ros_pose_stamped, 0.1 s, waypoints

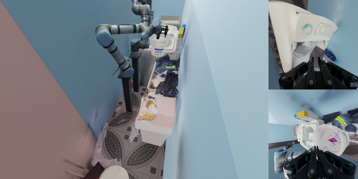R 335 23 1182, 4 77 -63, 2 -63 -77, 5. L 132 845 1101, 60 -37 -71, 79 17 58, 19. Camera 440 -1329 1738, -20 66 -73, 97 26 -4
right_pose: {position: {x: 0.3351, y: 0.0233, z: 1.1818}, orientation: {x: -0.903, y: 0.000, z: -0.024, w: 0.428}}
right_gripper: {position: 0.0049}
left_pose: {position: {x: 0.1325, y: 0.8447, z: 1.1009}, orientation: {x: 0.638, y: 0.669, z: 0.079, w: 0.373}}
left_gripper: {position: 0.0191}

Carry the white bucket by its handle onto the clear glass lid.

right_pose: {position: {x: 0.3154, y: 0.0381, z: 1.1797}, orientation: {x: -0.902, y: -0.031, z: -0.009, w: 0.430}}
right_gripper: {position: 0.0002}
left_pose: {position: {x: 0.1323, y: 0.8443, z: 1.1009}, orientation: {x: 0.638, y: 0.669, z: 0.077, w: 0.373}}
left_gripper: {position: 0.0004}
